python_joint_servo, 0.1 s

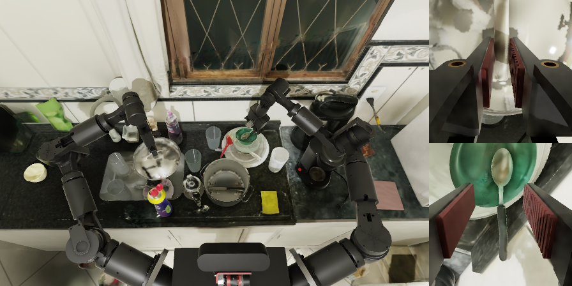R joints -5 60 39 -60 67 93 -78, 638 -148 173, 28 4 -96, 77 59 25, 43. L joints -12 37 -20 -90 -106 105 -3, 460 325 250, 0 1 -100, -90 -44 0, 12. Camera -86 34 1227, 52 1 -86, 0 -100 -1
right.servo_j([-0.092, 1.039, 0.687, -1.047, 1.162, 1.631, -1.369])
right.gripper.move(0.043)
left.servo_j([-0.215, 0.641, -0.357, -1.574, -1.850, 1.840, -0.048])
left.gripper.move(0.012)

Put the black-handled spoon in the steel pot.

right.servo_j([-0.074, 1.033, 0.678, -0.982, 1.139, 1.622, -1.475])
right.gripper.move(0.046)
left.gripper.move(0.000)
